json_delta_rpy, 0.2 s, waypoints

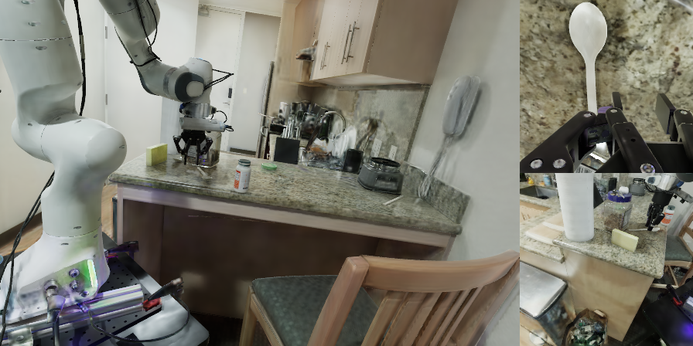R 423 149 52, 5 10 -99, -89 45 -1, 37. Camera -197 -665 345, 75 60 -29, 65 -75 15

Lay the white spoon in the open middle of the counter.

{"arm": {"position": {"x": 34.1, "y": -32.4, "z": -10.4}, "rotation": {"roll": -2.9, "pitch": 1.5, "yaw": 1.3}}}
